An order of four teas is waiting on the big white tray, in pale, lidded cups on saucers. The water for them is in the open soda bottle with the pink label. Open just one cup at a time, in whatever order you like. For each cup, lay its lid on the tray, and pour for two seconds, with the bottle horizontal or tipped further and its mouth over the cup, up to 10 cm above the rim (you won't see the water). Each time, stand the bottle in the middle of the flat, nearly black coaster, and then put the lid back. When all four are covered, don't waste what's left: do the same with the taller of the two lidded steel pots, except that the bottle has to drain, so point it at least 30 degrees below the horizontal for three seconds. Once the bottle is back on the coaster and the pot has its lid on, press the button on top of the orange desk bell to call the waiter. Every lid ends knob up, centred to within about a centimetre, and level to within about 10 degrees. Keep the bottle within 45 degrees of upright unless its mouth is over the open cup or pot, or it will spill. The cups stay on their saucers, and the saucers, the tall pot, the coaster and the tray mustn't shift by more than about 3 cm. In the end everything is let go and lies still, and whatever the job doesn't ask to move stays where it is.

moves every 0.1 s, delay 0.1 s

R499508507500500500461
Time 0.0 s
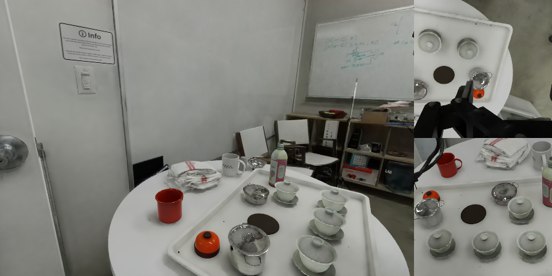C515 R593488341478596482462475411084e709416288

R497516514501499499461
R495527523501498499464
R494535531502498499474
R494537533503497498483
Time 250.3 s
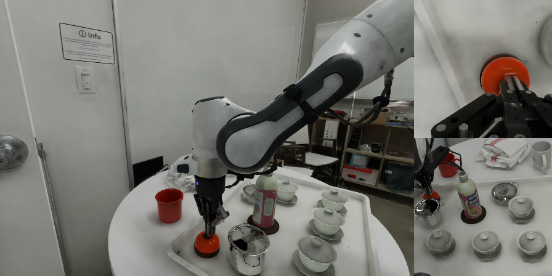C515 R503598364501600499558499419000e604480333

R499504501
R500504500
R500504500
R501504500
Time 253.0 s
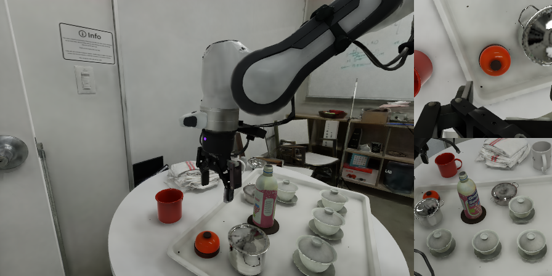C515 R506570364498600501559502419084e611455331

R512487494
R508492495
R504497497
R501502499
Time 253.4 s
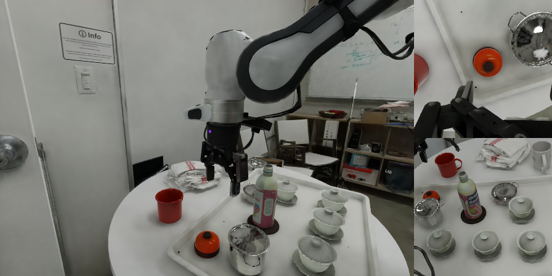C515 R509566362500600499558499419084e613451331

R499504500
R497504501
R496503502
R495502502
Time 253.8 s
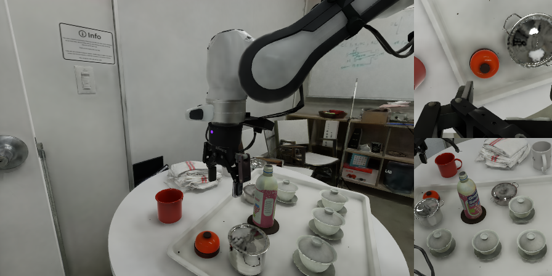C515 R511566362501600499558499419084e614450331

R495502502
R495502502
R495502502
R495502502
R495502502
R496502502
R497501502
R498501501
hold
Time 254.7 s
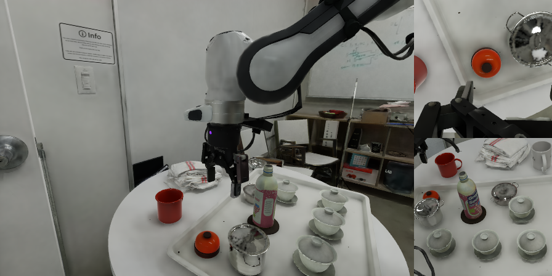C515 R509567362501600499558499418084e613451331

hold
hold
hold
hold
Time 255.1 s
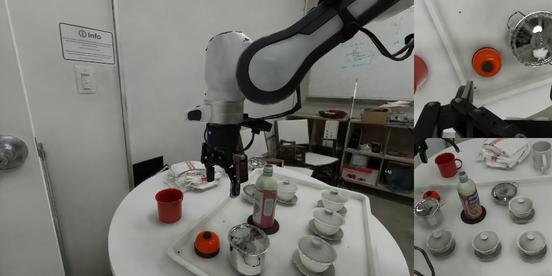C515 R509567362500600499558499418084e613452331

hold
hold
hold
hold
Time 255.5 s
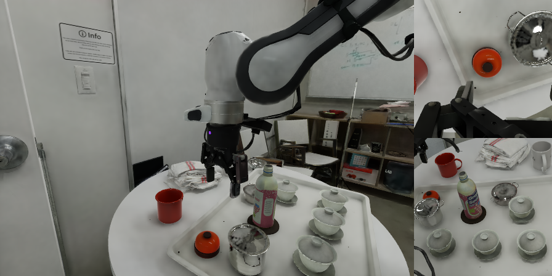C515 R509567362500600499558499418084e613452331

done
